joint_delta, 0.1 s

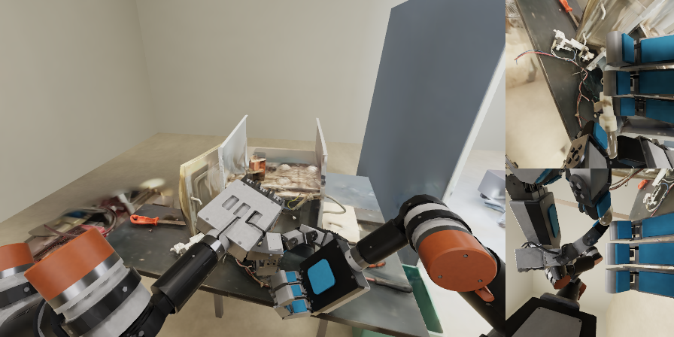R joints 163 -99 44 83 63 -95 -30, 485 -31 148, -20 86 46, 41 -35 84, 7, tips -98 -74 129, -89 -96 125, -56 -99 109, -31 -113 103. L joints -152 -104 -28 103 18 -70 147, 509 -10 159, 34 15 -93, 94 -3 34, 5, tips -99 70 133, -91 102 127, -52 93 100, -25 106 88. Torso joints 350. Base. Camera 117 0 525, 90 1 -43, 1 -100 1

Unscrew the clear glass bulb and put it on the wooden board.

R509504459544445489510499i500500500 L500500500500500500500499t500500500i500501500m500500500r500500500 B500500500
